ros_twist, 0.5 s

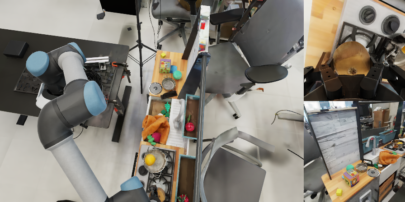R 693 -485 229, 12 18 -98, -38 92 12, 63. Camera 638 -343 1190, -7 36 -93, 98 20 0

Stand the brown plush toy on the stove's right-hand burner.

twist: {linear: {x: 0.004, y: -0.004, z: -0.047}, angular: {x: 0.00, y: 0.00, z: 0.00}}
gripper: {position: 0.024}
